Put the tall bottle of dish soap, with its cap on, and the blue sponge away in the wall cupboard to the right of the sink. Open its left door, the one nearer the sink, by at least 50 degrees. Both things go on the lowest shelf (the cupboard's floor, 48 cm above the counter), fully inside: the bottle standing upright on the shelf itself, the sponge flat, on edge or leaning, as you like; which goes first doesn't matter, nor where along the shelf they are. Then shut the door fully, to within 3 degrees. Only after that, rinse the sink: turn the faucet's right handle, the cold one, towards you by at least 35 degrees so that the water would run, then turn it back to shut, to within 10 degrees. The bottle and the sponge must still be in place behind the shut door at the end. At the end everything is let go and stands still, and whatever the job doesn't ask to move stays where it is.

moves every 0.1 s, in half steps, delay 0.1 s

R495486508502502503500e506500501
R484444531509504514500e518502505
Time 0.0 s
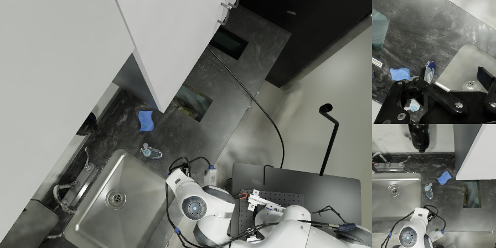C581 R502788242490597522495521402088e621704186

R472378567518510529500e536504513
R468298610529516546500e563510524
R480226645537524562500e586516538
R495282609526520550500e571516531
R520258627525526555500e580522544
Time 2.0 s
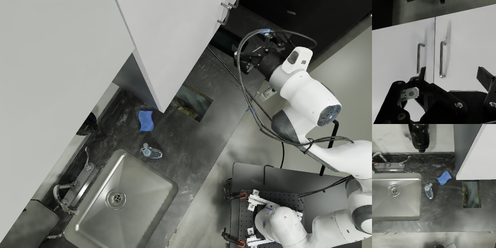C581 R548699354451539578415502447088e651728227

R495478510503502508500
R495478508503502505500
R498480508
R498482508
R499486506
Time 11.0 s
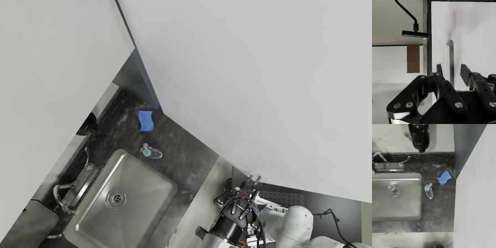C581 R549702237549537579415499553048e630706172

R464518447500424496540
R473528449499420494530
R479536454499416494521
R481544458497416492511
R481548462497416492500
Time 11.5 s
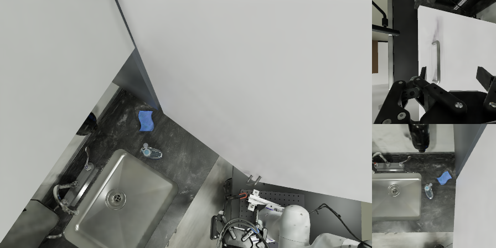C581 R543701227512535593401499513088e647713175

R480552461497414492500
R477556460497414492500
R474556459497414492500
R471558457500414493500
R467560455500414493500
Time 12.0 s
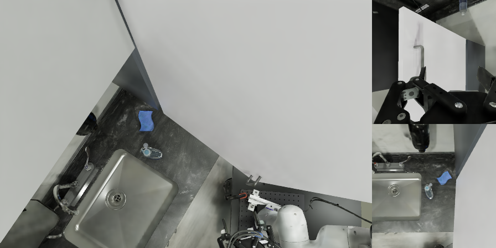C581 R540704220471536589405501468088e667726189

R460564452501414494500
R454566449504412495500
R444570448504412495500
R435574446505412497500
R419584442508412497500
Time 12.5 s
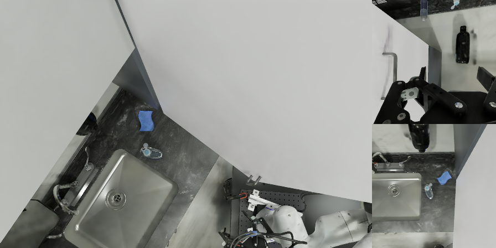C581 R534711215435538566430503429088e675741209

R407592438508412497500
R386606435508418497500
R371614434506422499500
R361620436507436500500
R355620438506446499500
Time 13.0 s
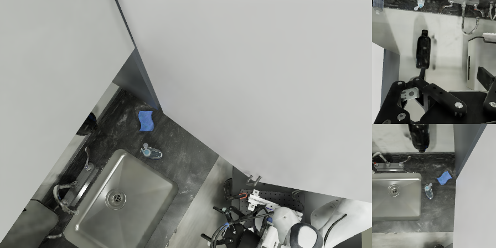C581 R514726212414537536464505407088e671750228

R356624444506456499500
R355626449503462498500
R360634458502470499500
R366636466499472498500e382418534
R377642478497476499500
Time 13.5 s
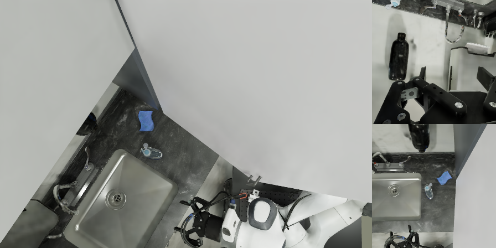C581 R490748214409536523479509403088e657745238

R390646486494476499500
R410652495491480501500
R429656500489480502500
R453656508488482503500
R470654512483482503500
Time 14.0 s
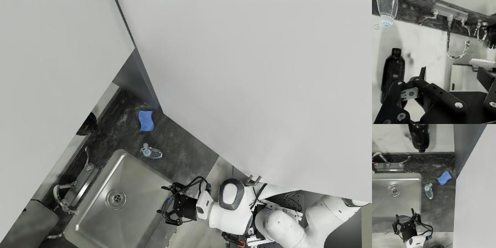C581 R475776226409536521481509402088e643743246

R488644522482484504500
R499632529481482507500
R510616539482482509500
R517602546483482511500e525648543
R525582555486482511500e535640530
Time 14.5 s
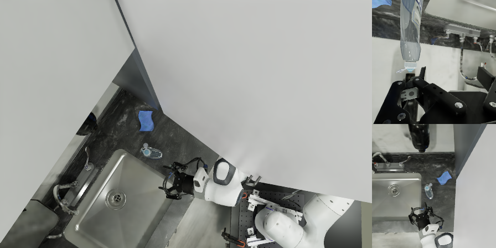C581 R477802248410538522478505402088e642757253

R532566562490480514500
R532544555492480514500
R529530546495480515500
R517514515496480512500e513566506
R505506492496478512500e504554507
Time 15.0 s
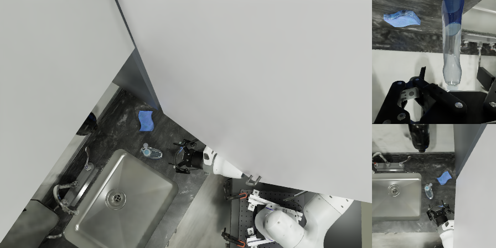C581 R487812273409535523477503403088e649769254

R490500461495478510500
R480498442494478509500
R474496429494480509500
R474496424493480507500
R474496424491480508500
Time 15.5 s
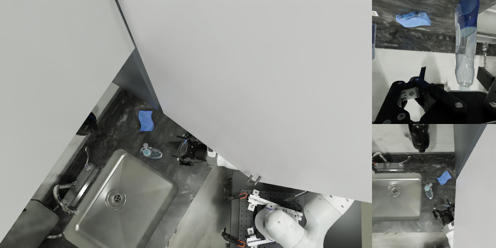C581 R489813277409534522477504403088e651772254

R475496423491480508500
R477500434493482507500
R485502453495488503500
R493502474497494502500
R502500492
